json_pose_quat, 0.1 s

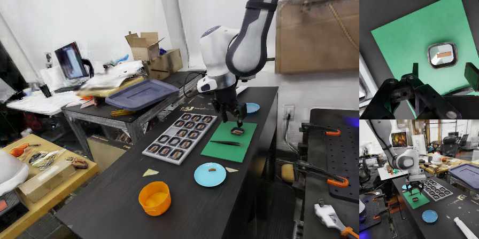R 440 -76 55, -8 -11 -99, -92 38 3, 66. Camera 225 530 450, 54 -70 -47, -84 -50 -22
{"arm": {"position": [0.440, -0.076, 0.055], "rotation": [0.063, 0.556, -0.828, 0.023], "gripper": 0.066}}

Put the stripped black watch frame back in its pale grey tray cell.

{"arm": {"position": [0.426, -0.083, 0.059], "rotation": [0.007, 0.626, -0.780, 0.000]}}
